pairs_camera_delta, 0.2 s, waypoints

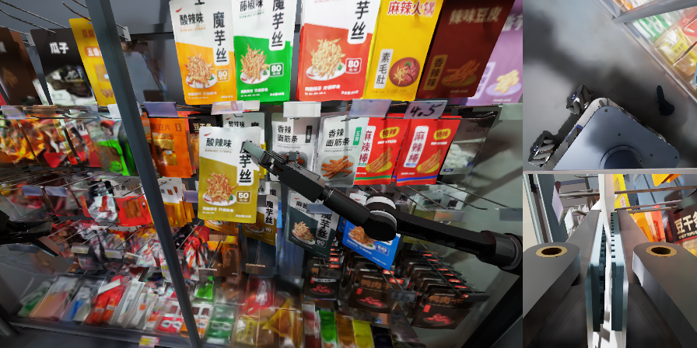R -28 -71 435, -81 -54 24, 36 -13 92, 2. L -490 194 345, 2 77 63, 77 -41 49, 84. Base. Camera 503, -1 -93 -38

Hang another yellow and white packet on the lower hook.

R: position x=+10 y=+58 z=+13 rotation rx=-1.7 ry=+1.9 rz=+1.7 grip=-2 | L: position x=+0 y=+0 z=+0 rotation rx=-0.1 ry=+0.0 rz=+0.0 | base forward=+0 left=+0 turn_left=-0.1
